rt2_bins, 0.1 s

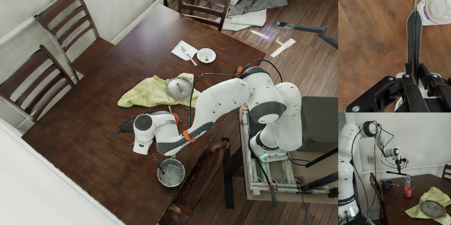R 651 83 197, 7 -8 -99, -82 -58 -2, 18. Camera 502 484 1363, 3 -46 -89, -100 -7 0

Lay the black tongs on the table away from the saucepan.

0 139 127 110 128 128 126 255
